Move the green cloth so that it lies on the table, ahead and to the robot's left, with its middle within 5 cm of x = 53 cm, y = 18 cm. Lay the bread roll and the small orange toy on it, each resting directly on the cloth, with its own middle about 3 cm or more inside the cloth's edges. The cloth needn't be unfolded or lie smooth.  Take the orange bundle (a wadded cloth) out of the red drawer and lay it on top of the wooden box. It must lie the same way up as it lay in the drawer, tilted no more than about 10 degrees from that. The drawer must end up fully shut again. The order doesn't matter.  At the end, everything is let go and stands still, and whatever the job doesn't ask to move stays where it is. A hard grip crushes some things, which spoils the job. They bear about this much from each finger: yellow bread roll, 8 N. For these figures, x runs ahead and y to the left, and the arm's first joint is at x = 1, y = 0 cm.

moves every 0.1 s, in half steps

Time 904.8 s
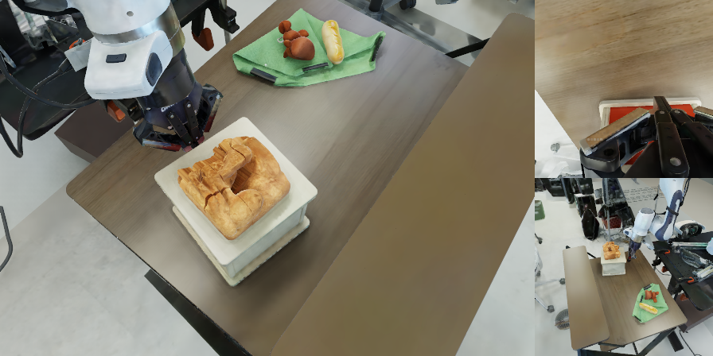C562 R478624326517597481578499563000e425473384

R488492514
R475484528
R459460552500500502540
R446434574498500502540
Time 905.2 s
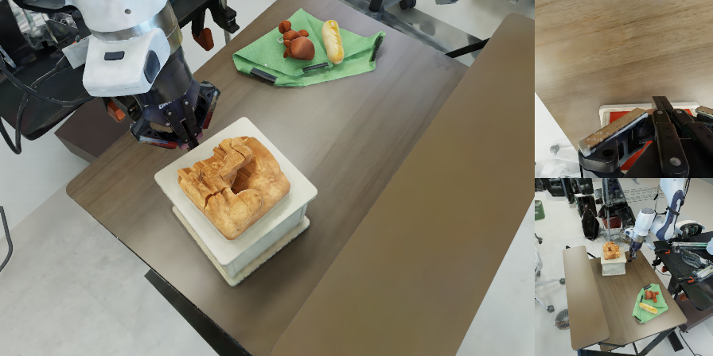C562 R476624328516597482577499563008e424471386

R442402586498500500540
R445378592496500499540
R452376585496500497540
R455386580498500498540
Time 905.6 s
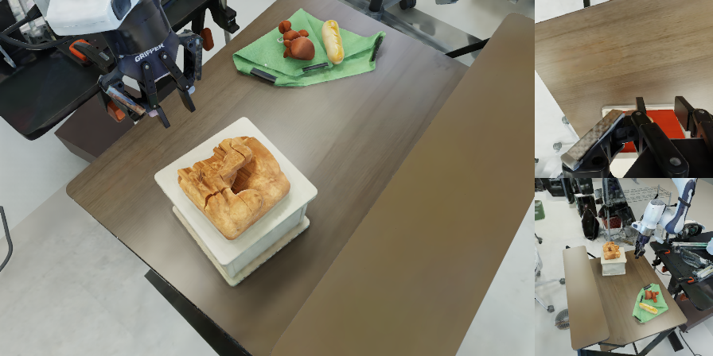C562 R471612337517597481577499564043e419461395

R460418560498500500540
R465450543500502502540
R473472530500502502532
R484486524500500502523
